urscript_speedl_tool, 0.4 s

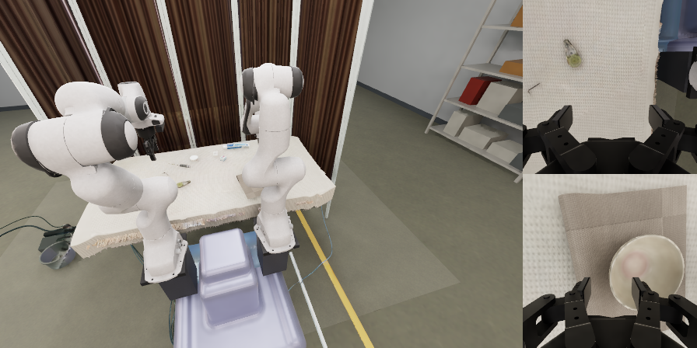R 14 767 1093, 5 98 -20, 25 -21 -95, 45. L -522 566 874, 0 100 -1, 25 -1 -97, 85. Camera 874, -1 62 78, 100 1 0

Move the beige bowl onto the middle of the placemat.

speedl(in_tool([0.000, -0.001, 0.054, 0.00, 0.00, 0.00]), a=5) # right
rq_move(119) # right
speedl(in_tool([0.000, 0.000, 0.000, 0.00, 0.00, 0.00]), a=5) # left
rq_move(0) # left
